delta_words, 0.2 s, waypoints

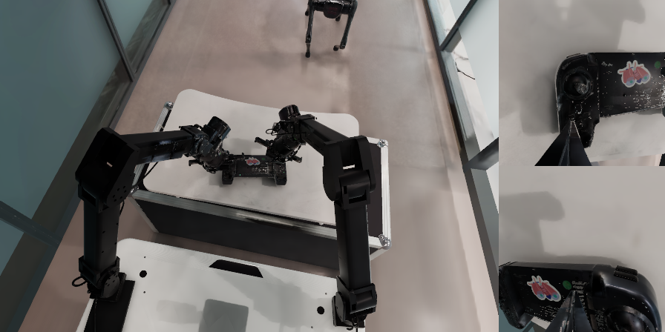R 83 865 528, -42 90 9, 88 43 -20, 0. L -59 841 484, 27 94 23, 96 -27 -3, 0. Camera 904, 2 86 50, 100 -3 0

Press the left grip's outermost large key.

R left 1 down 10 near 6 tipnear 2 tipright 1 L right 1 up 1 away 4 tipaway 1
